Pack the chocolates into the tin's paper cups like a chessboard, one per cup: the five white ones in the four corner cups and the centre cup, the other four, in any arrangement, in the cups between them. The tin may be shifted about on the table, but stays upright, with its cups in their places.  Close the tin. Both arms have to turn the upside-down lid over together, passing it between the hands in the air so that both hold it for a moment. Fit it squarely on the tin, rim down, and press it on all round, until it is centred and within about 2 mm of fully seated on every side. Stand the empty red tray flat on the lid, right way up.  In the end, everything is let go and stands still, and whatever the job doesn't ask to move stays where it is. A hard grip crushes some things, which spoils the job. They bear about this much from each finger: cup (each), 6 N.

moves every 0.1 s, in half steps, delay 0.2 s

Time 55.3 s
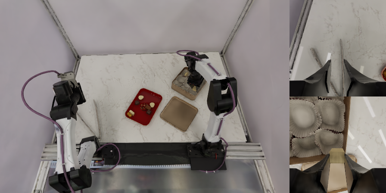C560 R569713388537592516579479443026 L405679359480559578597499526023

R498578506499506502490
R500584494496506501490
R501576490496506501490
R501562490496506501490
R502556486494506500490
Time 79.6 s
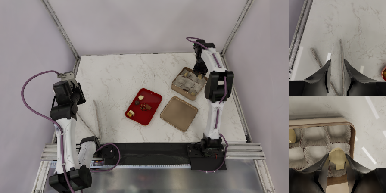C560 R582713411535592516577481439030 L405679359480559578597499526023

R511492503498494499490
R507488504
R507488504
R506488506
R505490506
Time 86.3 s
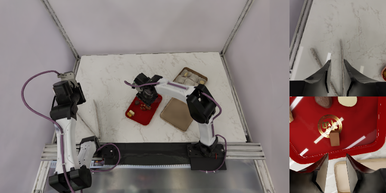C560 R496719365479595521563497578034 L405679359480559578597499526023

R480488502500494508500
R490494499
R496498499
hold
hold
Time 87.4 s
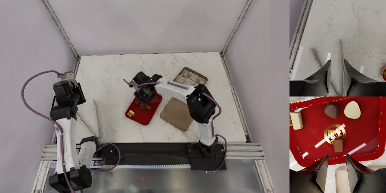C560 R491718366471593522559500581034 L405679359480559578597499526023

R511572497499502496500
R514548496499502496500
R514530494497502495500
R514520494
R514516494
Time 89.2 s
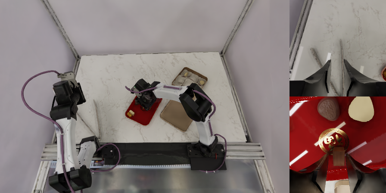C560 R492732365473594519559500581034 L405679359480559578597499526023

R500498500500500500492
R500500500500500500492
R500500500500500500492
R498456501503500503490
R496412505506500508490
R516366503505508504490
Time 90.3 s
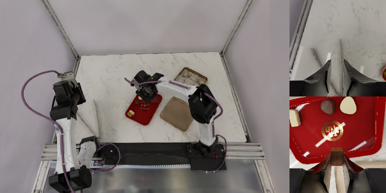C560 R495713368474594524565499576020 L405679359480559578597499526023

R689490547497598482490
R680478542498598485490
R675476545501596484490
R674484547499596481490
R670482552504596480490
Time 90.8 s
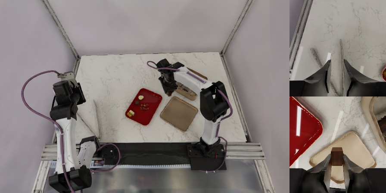C560 R529712381501596529596491527020 L405679359480559578597499526023

R666480559506596481490
R665494561506594481490
R665502561506592481490
R638510548505576483490
R608512537504560487490
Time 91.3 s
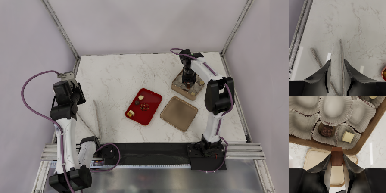C560 R558711392522595523595484475020 L405679359480559578597499526023

R559504518503536490490
R529492509504520493490
R510484501504510495490
R508482500502508494490
R508482500502506494490
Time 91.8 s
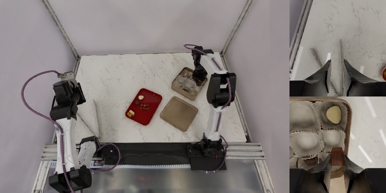C560 R578716400534593514580480443020 L405679359480559578597499526023

R508482500502506494490
R509488498502504494490
R506492495
R503496497
R501496498
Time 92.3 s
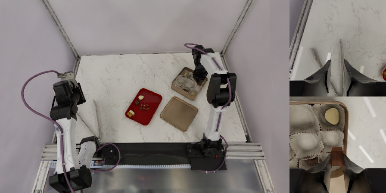C560 R579714400536592515578479441020 L405679359480559578597499526023

hold
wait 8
R495512511506498502490
R492528520513498500490
R493552517510498501490
R493568510506498500490
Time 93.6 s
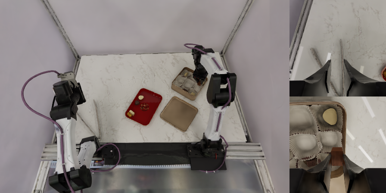C560 R579714400537592515577478440020 L405679359480559578597499526023

R495560509
R497554510504498499490
R499552504500498500490
R499552498
R499546496
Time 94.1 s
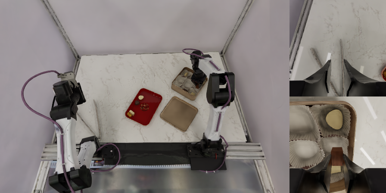C560 R578723400537591517577480440020 L405679359480559578597499526023

R500540494494498498490
R500528500
R500526500
R501526498
R501526498
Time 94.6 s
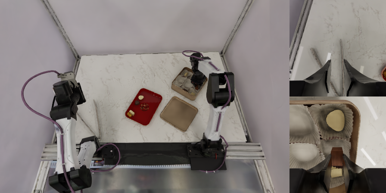C560 R578726400537591517577480440020 L405679359480559578597499526023

R499524498
R499518496
R499510496
R501502496
hold
hold
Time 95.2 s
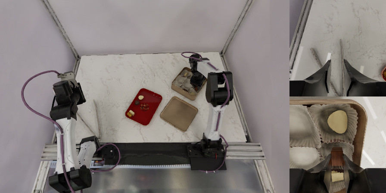C560 R578730400537591516577479440020 L405679359480559578597499526023

hold
R501496498500498500514
R500492500500500500505
R498456501504500501500
R495418503510500501495
R480370492505492504500
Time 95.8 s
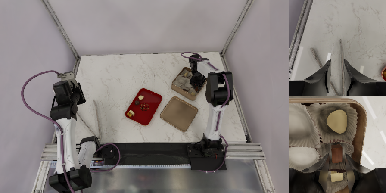C560 R578730400538591515577478441029 L405679359480559578597499526023

R463326485502484507500
R410346485498446514500
R365396478492412520500
R333462458477388522500
R324500455470378522500
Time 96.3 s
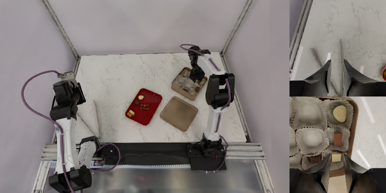C560 R572712400535591521584479451025 L405679359480559578597499526023

R329514457470376522500
R334520460471376520500
R335520465475376522500
R330516467480374523500
R330504467486374527500
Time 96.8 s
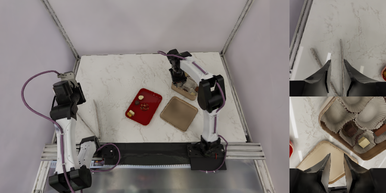C560 R540713392510597522596485523025 L405679359480559578597499526023

R330496467489372528500
R330494469493372531500
R331496463491372531500
R335498458491374531500
R339498459493376531500
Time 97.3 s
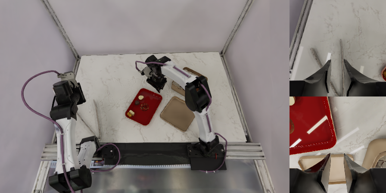C560 R509716387486598513553496585025 L405679359480559578597499526023

R364496467496398528500
R386494478499420523500
R432490483497450518500
R464486487494472513500
R486486483491486510500
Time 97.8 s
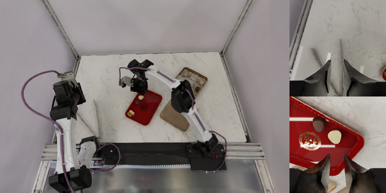C560 R483718384471596501493497600025 L405679359480559578597499526023

R490484484491492510500
R487486488491494510500
R487486488491496510500
R488488490493498510500
R492494491494498506500
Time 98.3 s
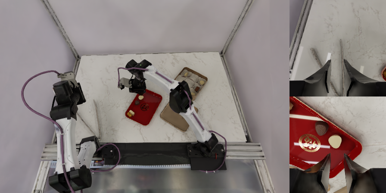C560 R481718383470595498484497599025 L405679359480559578597499526023

R498498493494500505500
R501500496
hold
hold
hold
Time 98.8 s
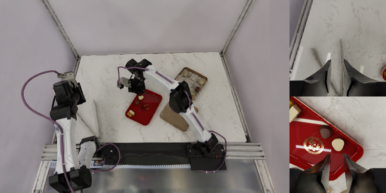C560 R479716382466594494483500599025 L405679359480559578597499526023

hold
R499496502
R499494504
R491496516510500507520
R485498529519500514520
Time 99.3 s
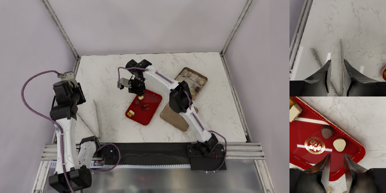C560 R480717381467594493483502598025 L405679359480559578597499526023

R490516526517500513515
R489516528517500513500
R491518529514500510500
R495526524510502507500
R500528515504502501500
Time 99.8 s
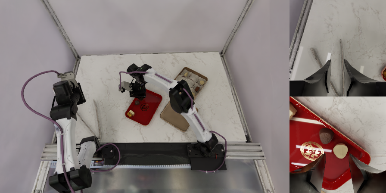C560 R480726381466594493482501598044 L405679359480559578597499526023

R506530506499500498500
R503516509
R502514509
R502514509
R502514507
R502514507
R502514507
R502514507
R500512506
R498506506
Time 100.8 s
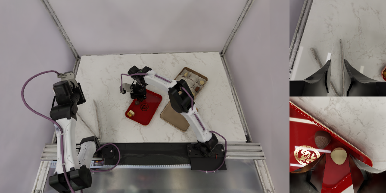C560 R481730381466594494482500598044 L405679359480559578597499526023

R496496505
R494490505
R497492503
R499494502
R500496500
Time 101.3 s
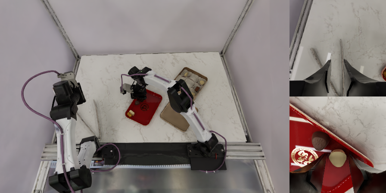C560 R481732382467594493482501598044 L405679359480559578597499526023

R500496500
R500496500
R500496500
R500496500
R500496500
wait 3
R500496500502500501478
R500496500502500501478
R500496500502502501484
R502498499501502498493
R503498497501500498493
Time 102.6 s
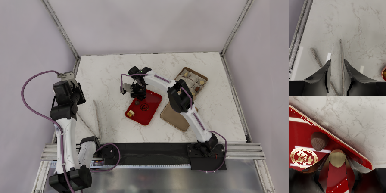C560 R480732382466594494482500598030 L405679359480559578597499526023

R503498497501500498493
R503464497
R502430499502502501490
R514392496498504499490
R520360496494508498490
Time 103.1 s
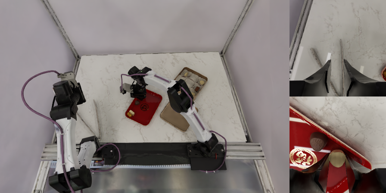C560 R481732382467594494483500598030 L405679359480559578597499526023

R565362520494528505504
R612382538493548508500
R667442542480564502490
R684466549474572503490
R670482547474570505490
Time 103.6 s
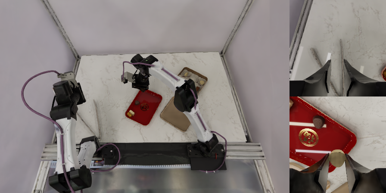C560 R489710387464593500494497600030 L405679359480559578597499526023

R655492539473568506504
R647510538470566508500
R646522542468566509490
R623534535472556508490
R596550527477546508490
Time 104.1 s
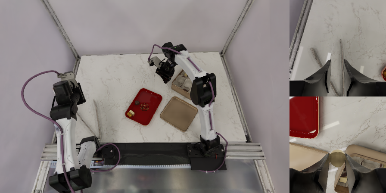C560 R525707401465593507539508592030 L405679359480559578597499526023

R545550511481526507504
R504546499483512507500
R483538495486504506490
R481534494488502507490
R483532495488502505490
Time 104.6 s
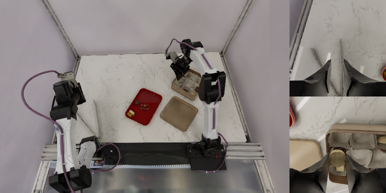C560 R543709406465593510559514579030 L405679359480559578597499526023

R483530495490502505504
R485528495490502505500
R488518498494500505490
R490506497
R496498499
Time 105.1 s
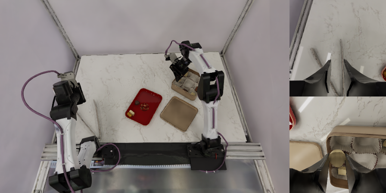C560 R542713406464593506560518578030 L405679359480559578597499526023

R498496499500500500504
R500496500500500500490
R502496501501500498493
R502496501501500498493
R502496501501500498493
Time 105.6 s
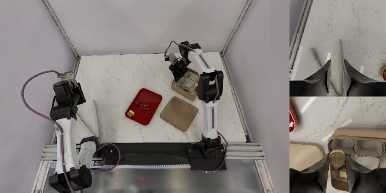C560 R541714405463593505560520578030 L405679359480559578597499526023

R502496501
R502496501
R504496501
R504496501
R504498501
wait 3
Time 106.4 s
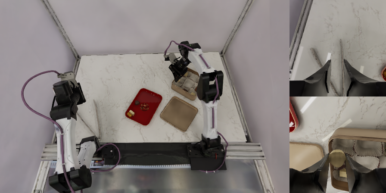C560 R541713405462593505560520578030 L405679359480559578597499526023

R504518507503498503490
R504534514506496506490
R504554514505496506490
R505568510505496506504
R502562509505496506500
R502560507503496505490
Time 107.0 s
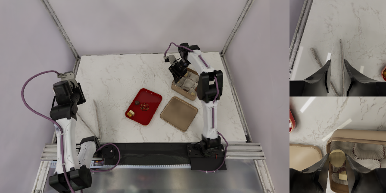C560 R541717405463593505560520578030 L405679359480559578597499526023

R503552505503496505490
R504550501501496504490
R505542497499496504504
R504530499
R504520501501496504490
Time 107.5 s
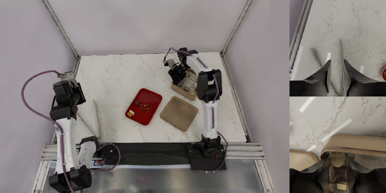C560 R541726405463593504559520578030 L405679359480559578597499526023

R504516501
R504516499
R504514499501498504504
R504508499
R502504501501500502490
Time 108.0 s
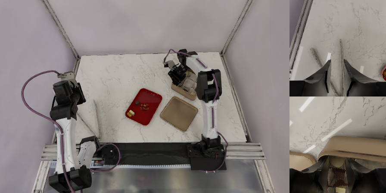C560 R541728405463593504559520579030 L405679359480559578597499526023

hold
R496496501
R498496499500500500504
R498496499
R498496499500500500490
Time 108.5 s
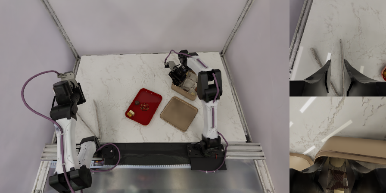C560 R541729405461592504558521579030 L405679359480559578597499526023

R499496498
R499496498
R499496498500500500504
hold
R500494500500500500514
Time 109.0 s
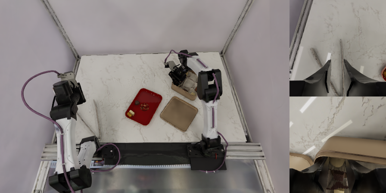C560 R541729405461592504558521579030 L405679359480559578597499526023

R500492500500500500505
R502448501504500501500
R506404502508500500500
R502360494507500498500
R496326486509500497500
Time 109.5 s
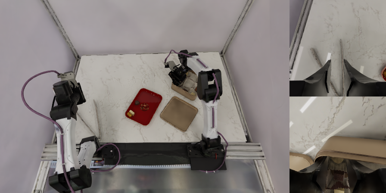C560 R541729405461592503558521579033 L405679359480559578597499526023

R447356475516498495500
R401408460518498489500
R358464436515494486500
R339498430513494485500
R347510439515500486500
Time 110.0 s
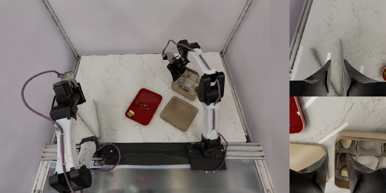C560 R533708402462592509555515582033 L405679359480559578597499526023

R358504451518506489500
R360508458522508490500
R359522455519506491500
R356526452519504493500
R354532451516504495500
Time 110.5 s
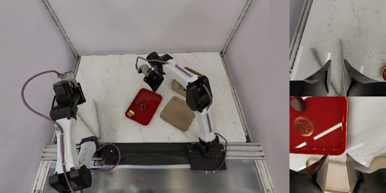C560 R505712387468594507547509588033 L405679359480559578597499526023

R374528466516506496500
R393514480515506500500
R437500500514508502500
R468492517511510503500
R489494522510512501500
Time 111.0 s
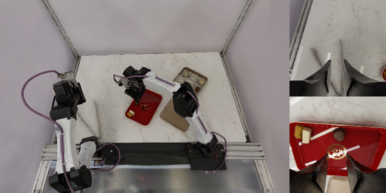C560 R477717372470595509540504591033 L405679359480559578597499526023

R493496523510510501500
R493496523510510501500
R493496523510508501500
R492496520508508502500
R493496517506506502500
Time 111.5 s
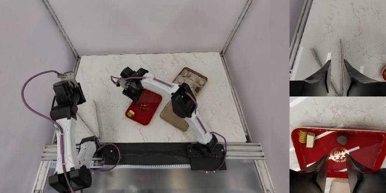C560 R475717372470595511541503591033 L405679359480559578597499526023

R495500511
R499504504
R500504500
hold
hold
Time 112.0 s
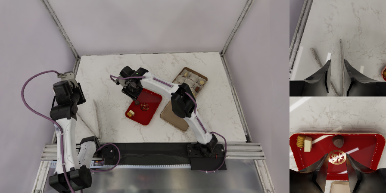C560 R474716374469594516545500589033 L405679359480559578597499526023

hold
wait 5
R496522505501498502513
R488544513505498506513
R492566512505498506509
R498580506
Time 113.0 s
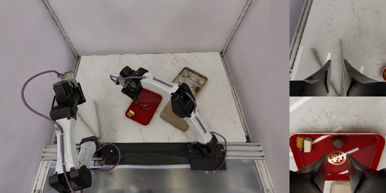C560 R473717375469593517545499589041 L405679359480559578597499526023

R503576503500500500500
R505566504
R505544504501498498500
R511530499
R508516500
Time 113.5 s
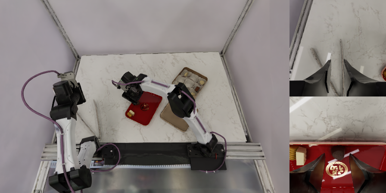C560 R473728375468593517545499589046 L405679359480559578597499526023

R508512500
R510512501
R511512499
R511510499
R511510499
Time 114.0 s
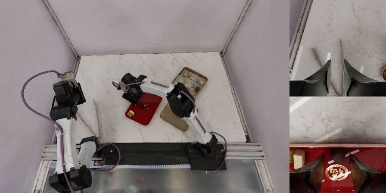C560 R473730375468593516545499589046 L405679359480559578597499526023

R511508499
R506502502
R501496502
R498494501
R498492501
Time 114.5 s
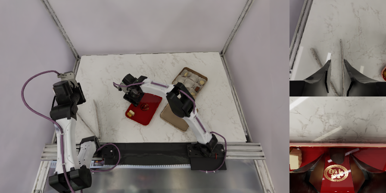C560 R474732374470594516545500589046 L405679359480559578597499526023

R498494499
R500494500
R498494499
R498494499
R500494500
R500494500
R500494500500502500474
R500494500500502500474
R500494500500502500481
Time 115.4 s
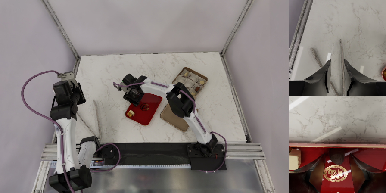C560 R474732375469594516544499590043 L405679359480559578597499526023

R498494499498500499492
R498494499498500499492
R498494499500500500492
R495450503503502505490
R494408505506502508490
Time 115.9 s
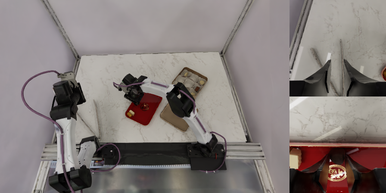C560 R475732374470594515544499590029 L405679359480559578597499526023

R505362504505500506490
R518328501503500505490
R561360527503502503490
R606414551500502500490
R649476566495504494490
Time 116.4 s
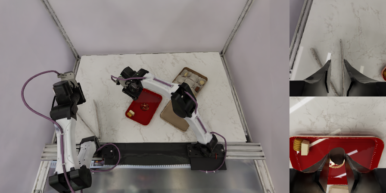C560 R473714376466592519544498590029 L405679359480559578597499526023

R662514572492504491490
R658522565490502491490
R643510558492498493490
R635512558491496495490
R637524558487496496490
